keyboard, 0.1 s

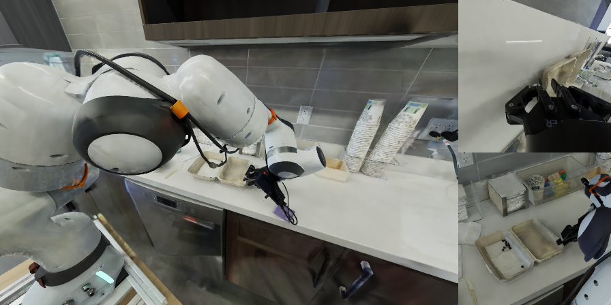R 103 458 545, -53 70 47, -71 -67 20, 31. Camera 492, 1 49 87, 100 -3 0

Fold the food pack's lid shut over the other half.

> x30
